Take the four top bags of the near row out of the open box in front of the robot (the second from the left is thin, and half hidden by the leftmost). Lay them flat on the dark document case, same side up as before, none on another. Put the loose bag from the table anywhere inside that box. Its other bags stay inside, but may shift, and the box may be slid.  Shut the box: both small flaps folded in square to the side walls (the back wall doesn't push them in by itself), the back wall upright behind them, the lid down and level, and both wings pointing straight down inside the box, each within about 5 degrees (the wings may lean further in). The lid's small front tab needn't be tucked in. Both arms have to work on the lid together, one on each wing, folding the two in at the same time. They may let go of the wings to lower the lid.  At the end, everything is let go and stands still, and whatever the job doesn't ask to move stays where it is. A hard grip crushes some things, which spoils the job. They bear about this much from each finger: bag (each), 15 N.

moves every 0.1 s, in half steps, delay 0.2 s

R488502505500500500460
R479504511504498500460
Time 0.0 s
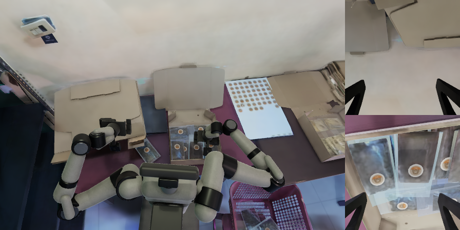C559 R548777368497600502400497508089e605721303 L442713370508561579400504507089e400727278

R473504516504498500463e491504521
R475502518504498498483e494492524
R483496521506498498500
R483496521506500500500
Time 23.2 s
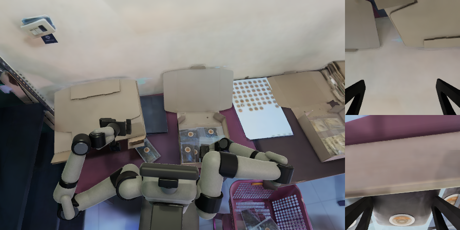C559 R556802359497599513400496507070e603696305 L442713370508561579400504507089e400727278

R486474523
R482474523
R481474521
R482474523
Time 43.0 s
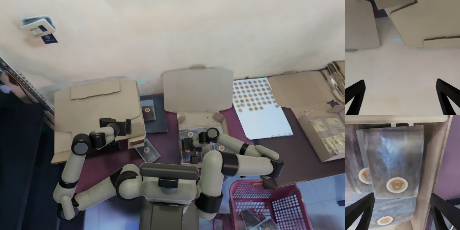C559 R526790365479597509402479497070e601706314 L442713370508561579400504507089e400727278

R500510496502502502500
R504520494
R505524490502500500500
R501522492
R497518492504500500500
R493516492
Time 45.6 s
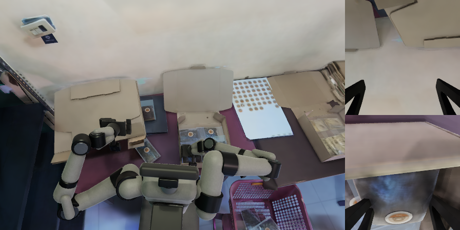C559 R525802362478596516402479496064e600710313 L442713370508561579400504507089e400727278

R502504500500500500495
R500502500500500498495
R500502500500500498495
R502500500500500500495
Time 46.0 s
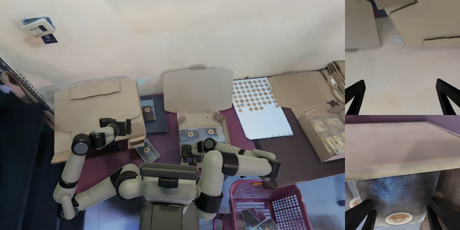C559 R525802362478596516402479495057e600710313 L442713370508561579400504507089e400727278

R502500500500500500495
R500500502500500500495
R500500502500500500495
R502500500500500500495
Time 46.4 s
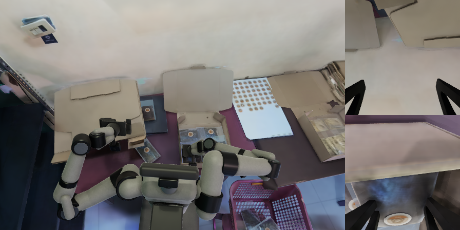C559 R525802362478596516402479495050e600710313 L442713370508561579400504507089e400727278

R502500500500500500495
R500500500500500500508
hold
hold
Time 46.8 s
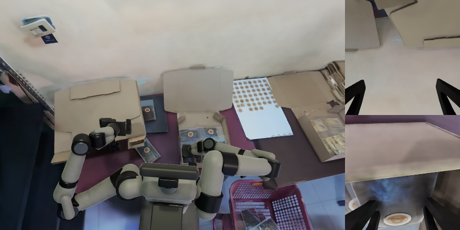C559 R525803362478596516402479495050e600710313 L442713370508561579400504507089e400727278

hold
R500488504
R501478508
R501470510
R499464510
R497472510
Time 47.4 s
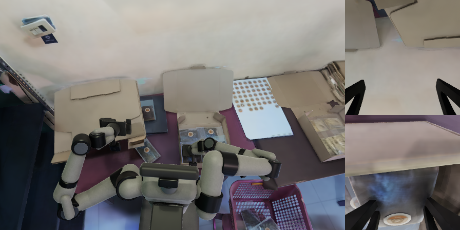C559 R525801362478596516402479496050e600709313 L442713370508561579400504507089e400727278

R499474508
R499470508
R499464512
R497462512
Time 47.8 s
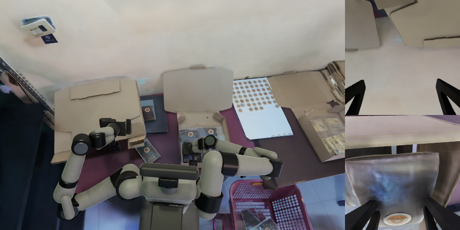C559 R525797363478596516402479496050e601706313 L442713370508561579400504507089e400727278

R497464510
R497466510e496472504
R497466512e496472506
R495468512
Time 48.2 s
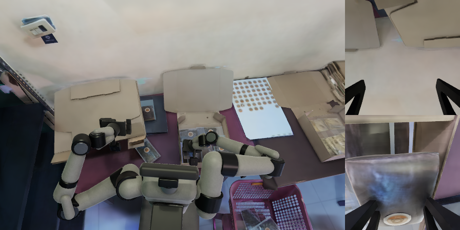C559 R526791366479596516402479496050e601703314 L442713370508561579400504507089e400727278

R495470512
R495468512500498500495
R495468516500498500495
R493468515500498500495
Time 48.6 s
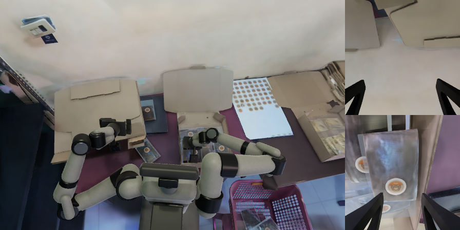C559 R525786368478596516402479496046e600699314 L442713370508561579400504507089e400727278

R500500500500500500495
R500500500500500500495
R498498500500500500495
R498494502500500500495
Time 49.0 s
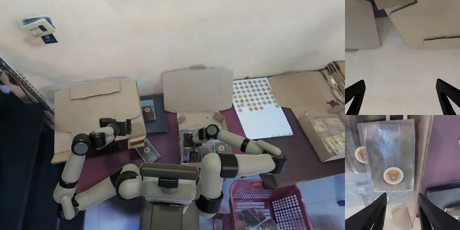C559 R525782370478596516402479495038e600697315 L442713370508561579400504507089e400727278

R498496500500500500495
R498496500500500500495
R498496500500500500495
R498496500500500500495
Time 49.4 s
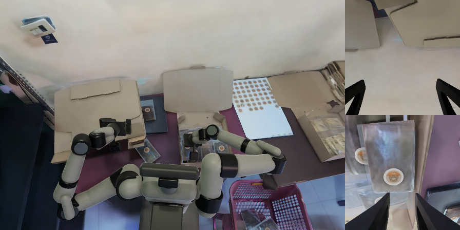C559 R525782369478596516402479496030e600698315 L442713370508561579400504507089e400727278

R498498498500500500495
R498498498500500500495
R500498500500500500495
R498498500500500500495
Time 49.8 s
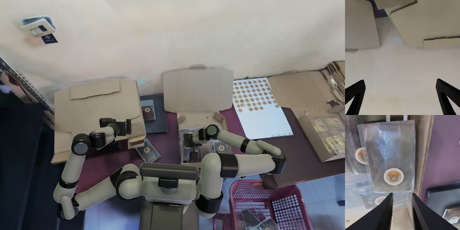C559 R525782369479596516402479496022e600698315 L442713370508561579400504507089e400727278

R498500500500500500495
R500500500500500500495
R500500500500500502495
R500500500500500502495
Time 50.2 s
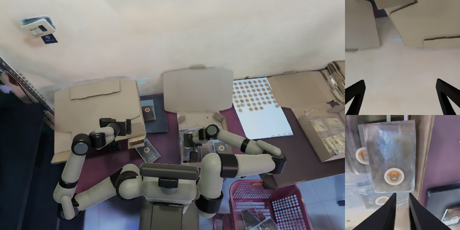C559 R525782369479596516402479496014e600697315 L442713370508561579400504507089e400727278

R498500500500500500495
R498500500500500500495
hold
hold
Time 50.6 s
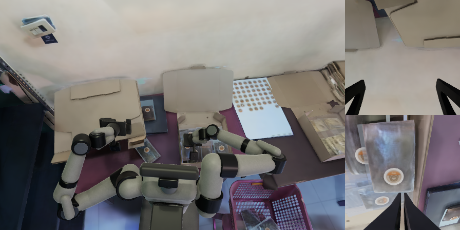C559 R525782369478596516402479496002e600697315 L442713370508561579400504507089e400727278

hold
R502512498508500501540
R502522496514500501540
R503522490508500499540
R501522490508500501540
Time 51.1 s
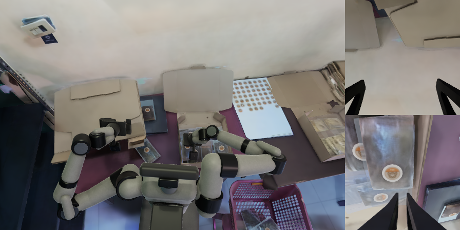C559 R525783371478595520402478495020e600698314 L442713370508561579400504507089e400727278

R502524496516500501528
R503524490508500501514
R501522488506500502500e498496498
R502520496510500501500e496494498
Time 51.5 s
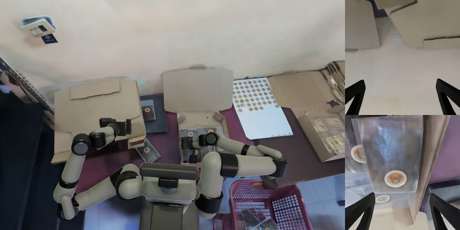C559 R525787369478593528403479494069e601699312 L442713370508561579400504507089e400727278

R506520500510500499500
R504516506506500500500
R502522496
R502524494
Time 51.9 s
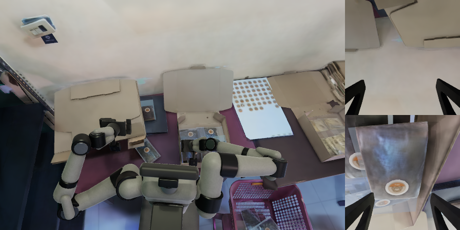C559 R525790369477591534403478493070e601699311 L442713370508561579400504507089e400727278

R500520494
R500518496
R498518496
R498516496e493500513
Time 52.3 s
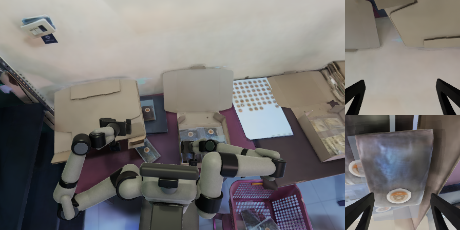C559 R525793368477591533403478493070e601701312 L442713370508561579400504507089e400727278

R498516496e493498513
R500510502
R496506506
R500508502
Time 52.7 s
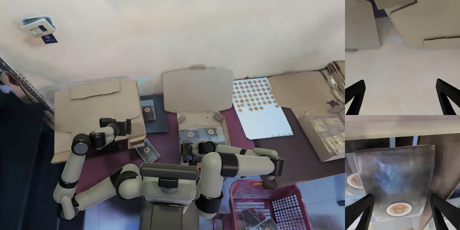C559 R525797367477592532403478493070e600702313 L442713370508561579400504507089e400727278

R502510502
R502512502
R500512500
R500512500
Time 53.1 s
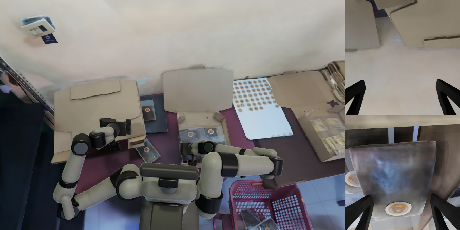C559 R524797368477592533403478493070e600703314 L442713370508561579400504507089e400727278

R502514500
R502514498
R502514498
R500510498500500498495
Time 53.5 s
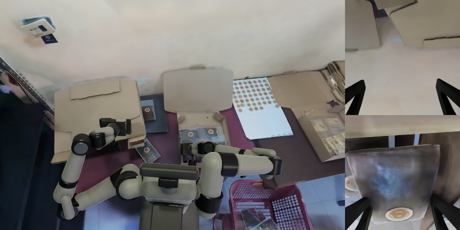C559 R524799368477591533403478493070e600704314 L442713370508561579400504507089e400727278

R502506498500500498495
R502504498500498500495
R502504498500498500495
R502506498500500498495
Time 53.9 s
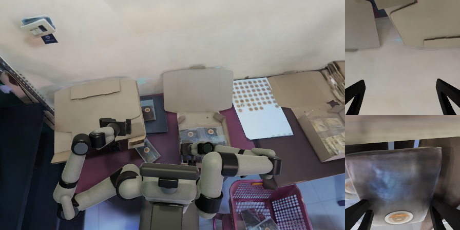C559 R524800368477591534403478493065e600705314 L442713370508561579400504507089e400727278

R504506496500500498495
R502504498500500500495
R502502500500500500495
R502500500500500500495
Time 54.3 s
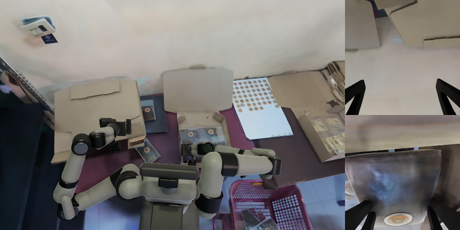C559 R524800367477591533403478492057e600705314 L442713370508561579400504507089e400727278

R502500500500500500495
R500500500500500500495
R498500500500500500495
R500500500500500500495
